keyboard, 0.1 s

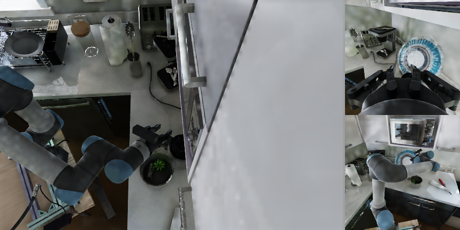R -36 850 367, 48 51 71, 86 -12 -49, 45. Camera 1238, 0 89 46, 100 0 0

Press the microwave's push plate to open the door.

> a7 r14 s15 i2 e2
